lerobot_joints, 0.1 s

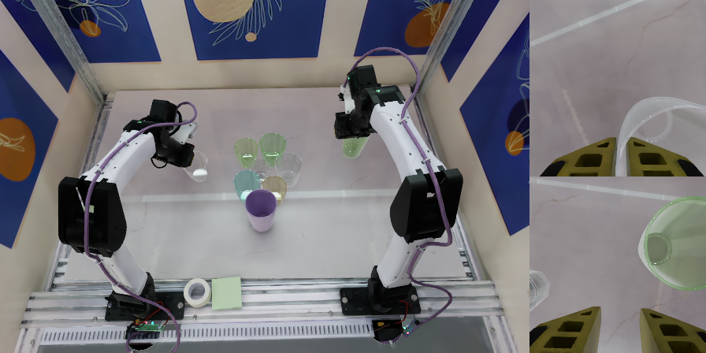R joints 9 102 97 -61 1 3, 418 -247 184, 39 4 -92, 11 -99 0, 25. L joints -10 99 77 -46 6 11, 390 218 112, 34 -16 -93, -37 -93 3, 5. Camera -177 -15 948, 51 0 -86, -2 -100 -2
{"right_j1.pos": 8.5, "right_j2.pos": 102.3, "right_j3.pos": 96.5, "right_j4.pos": -60.9, "right_j5.pos": 1.2, "right_j6.pos": 2.8, "right_grip.pos": 27, "left_j1.pos": -9.8, "left_j2.pos": 99.2, "left_j3.pos": 76.6, "left_j4.pos": -45.8, "left_j5.pos": 6.1, "left_j6.pos": 11.2, "left_grip.pos": 5}

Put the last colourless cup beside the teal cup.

{"right_j1.pos": 3.5, "right_j2.pos": 105.4, "right_j3.pos": 104.1, "right_j4.pos": -66.4, "right_j5.pos": -2.9, "right_j6.pos": -4.5, "right_grip.pos": 27, "left_j1.pos": -13.3, "left_j2.pos": 100.8, "left_j3.pos": 80.6, "left_j4.pos": -48.6, "left_j5.pos": 5.7, "left_j6.pos": 9.7, "left_grip.pos": 0}
